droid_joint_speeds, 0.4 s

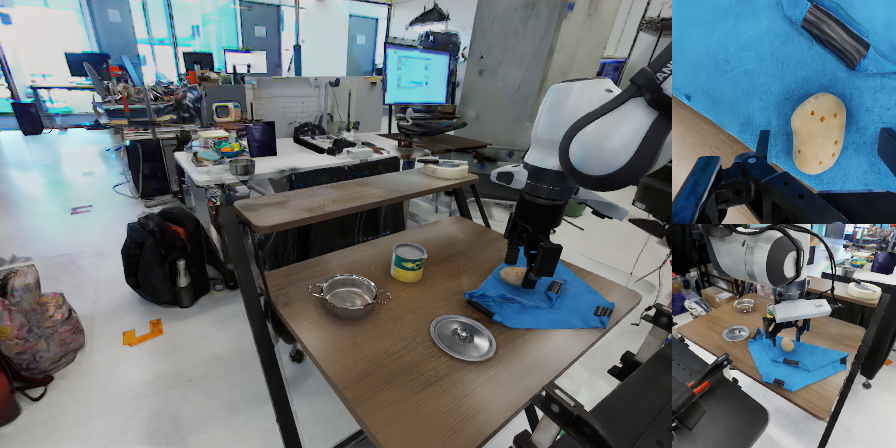R joints -33 47 17 -113 -32 156 -49, 562 -136 32, 0 -1 -100, -84 54 0, 75. Camera 257 440 382, 79 -44 -43, -47 -88 4

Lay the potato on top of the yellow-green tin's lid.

[0.00, 0.00, 0.00, 0.00, 0.01, 0.00, -0.01, 0.14]
